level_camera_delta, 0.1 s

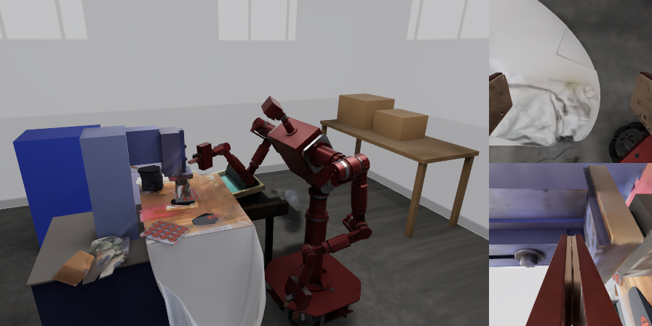R -290 590 1630, -63 5 -77, 3 100 4, 0. L 219 1184 1194, -32 94 -13, -42 -1 91, 74. Base. Head -22 55. Camera 788, 0 34 94, 100 0 0

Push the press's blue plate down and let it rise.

R499500501500500500500 L500500500 B500500501 E501500
